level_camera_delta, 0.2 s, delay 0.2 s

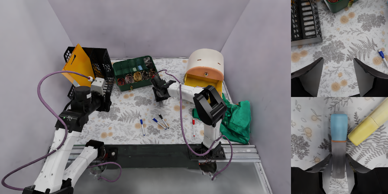R 81 827 480, -9 89 44, 96 -4 27, 24. L -227 627 356, 21 59 78, 97 0 -26, 57. Camera 849, -2 86 52, 100 2 0

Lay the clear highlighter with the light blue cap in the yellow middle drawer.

R529387508507453485476 L500500500500500500499
